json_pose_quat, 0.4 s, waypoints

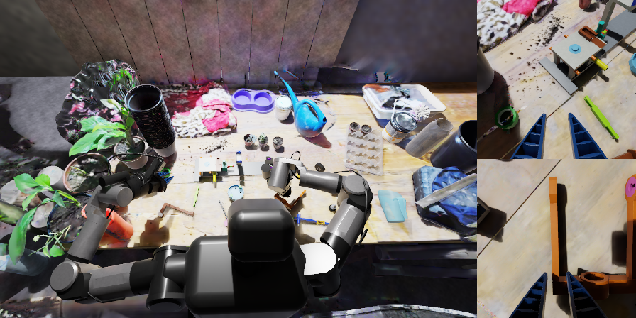R 378 -183 41, 16 -14 -98, -70 -72 -1, 21. L 410 311 171, 60 -48 -64, -63 -78 0, 23. Camera -89 27 1154, 51 -2 -86, -3 -100 1
{"right": {"position": [0.378, -0.183, 0.041], "rotation": [0.037, 0.921, -0.374, 0.101], "gripper": 0.021}, "left": {"position": [0.410, 0.311, 0.171], "rotation": [0.138, 0.855, -0.302, 0.399], "gripper": 0.023}}

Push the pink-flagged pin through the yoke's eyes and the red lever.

{"right": {"position": [0.330, -0.108, 0.047], "rotation": [0.002, 0.980, -0.190, 0.062], "gripper": 0.023}, "left": {"position": [0.410, 0.310, 0.171]}}
